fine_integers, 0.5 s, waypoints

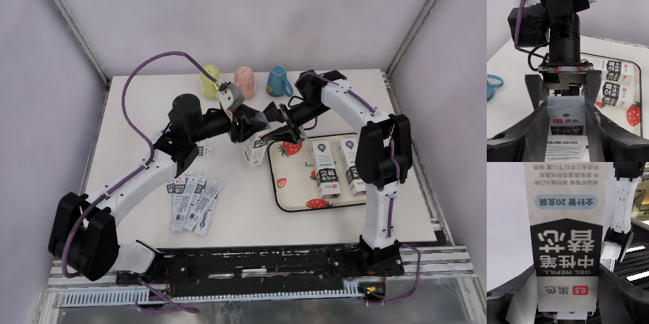R 333 -17 228, -32 87 -37, -94 -34 -1, 54. L 323 -7 295, 35 -94 -4, -94 -35 1, 34. Camera -115 39 907, 46 0 -89, -3 -100 -1
33257,-1672,22758,-17864,12432,11989,5436,32267,-681,29544,15005,-10343,14347,3382

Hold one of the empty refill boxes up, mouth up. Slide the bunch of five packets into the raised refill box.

33317,-1705,22728,-17827,12470,12010,4378,32467,-687,29544,14898,-10421,14308,5016
